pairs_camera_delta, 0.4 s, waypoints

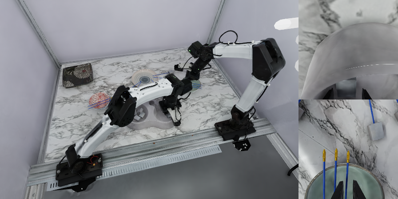R 227 -121 950, -32 48 82, 24 -79 56, 12. L 106 71 865, 0 56 83, -94 27 -18, 36. Camera 768, 0 -60 -80

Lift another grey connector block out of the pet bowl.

R: position x=+4 y=+1 z=-3 rotation rx=+0.4 ry=-0.2 rz=+4.1 grip=-1 | L: position x=-2 y=+6 z=+6 rotation rx=-0.6 ry=-0.8 rz=+0.5 grip=-1
